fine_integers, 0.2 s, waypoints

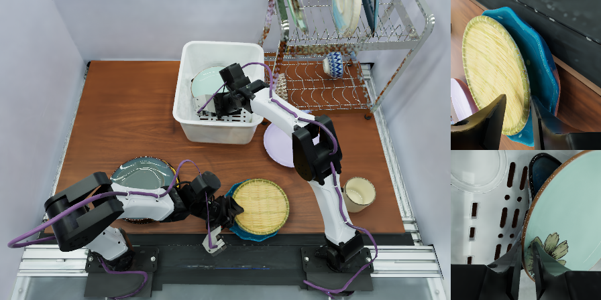R 487 17 84, 35 48 -80, 86 18 48, 14. L 127 -19 40, -17 -76 -63, -29 65 -70, 31. Camera -160 19 971, 48 -1 -88, 0 -100 1
48655,1724,8420,17577,24108,9833,1400,12741,-1935,3997,2857,-25939,11756,3071

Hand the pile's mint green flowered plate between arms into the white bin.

48641,1694,8435,17585,24112,9808,3568,12762,-1912,3995,2856,-25939,11761,0
